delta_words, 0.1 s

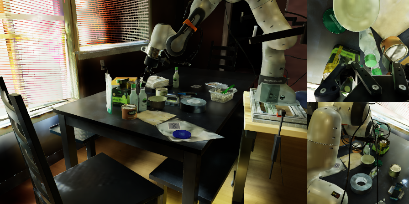R -53 316 1253, -31 95 3, -8 0 -100, 55. Camera 478, 0 32 95, 100 0 0

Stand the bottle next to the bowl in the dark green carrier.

R left 9 down 8 away 1 tipleft 2 open 1
